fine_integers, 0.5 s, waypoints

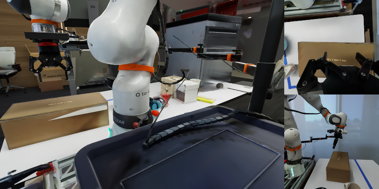R 325 175 240, -25 2 -97, 10 99 0, 89. Camera -372 213 376, 79 -54 -31, -56 -83 0
32469,17513,24043,-1490,-28797,-144,8900

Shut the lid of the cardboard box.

done
